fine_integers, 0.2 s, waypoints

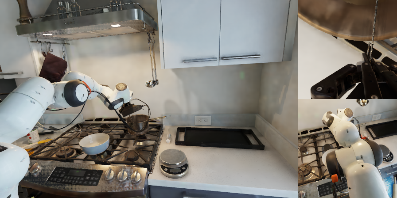R 847 342 163, 51 44 -74, -81 52 -25, 3. Camera -12 -566 587, 75 61 -25, 61 -79 -8
84681,34246,16290,-12551,20550,1498,318

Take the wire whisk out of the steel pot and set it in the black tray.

84794,34818,18216,-12549,20565,1521,0
